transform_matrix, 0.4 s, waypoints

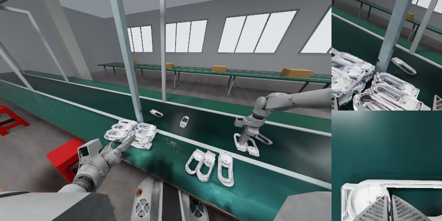R 343 -544 22, -1 0 -100, 93 -37 0, 4. L 215 256 207, 94 -2 -35, 10 -95 30, 119. Base. Camera -117 26 611, 84 0 -55, 0 -100 0
right matrix: 0.373 0.928 -0.006 0.343 0.928 -0.373 -0.001 -0.544 -0.004 -0.005 -1.000 0.022; gripper: 0.004
left matrix: 0.338 0.097 0.936 0.215 0.317 -0.948 -0.016 0.256 0.886 0.302 -0.352 0.207; gripper: 0.119
base: 0.000 0.000 0.000

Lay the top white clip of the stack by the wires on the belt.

right matrix: 0.369 0.929 -0.005 0.344 0.929 -0.369 0.000 -0.544 -0.002 -0.005 -1.000 0.018; gripper: 0.024
left matrix: 0.338 0.097 0.936 0.215 0.317 -0.948 -0.016 0.256 0.886 0.302 -0.351 0.207; gripper: 0.118
